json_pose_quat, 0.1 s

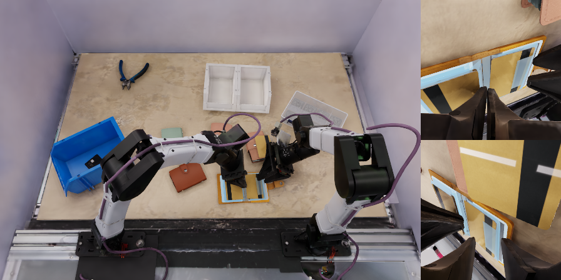R 209 -166 25, -5 69 -72, 2 -72 -69, 30. L 188 -97 24, 1 -45 -89, 4 -89 45, 0. Camera -162 10 959, 48 0 -88, 0 -100 0
{"right": {"position": [0.209, -0.166, 0.025], "rotation": [0.372, -0.928, -0.020, 0.021], "gripper": 0.030}, "left": {"position": [0.188, -0.097, 0.024], "rotation": [0.229, 0.973, 0.022, 0.002], "gripper": 0.000}}

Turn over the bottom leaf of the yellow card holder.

{"right": {"rotation": [0.371, -0.928, -0.020, 0.021]}, "left": {"position": [0.189, -0.099, 0.021], "rotation": [0.230, 0.973, 0.025, 0.002]}}
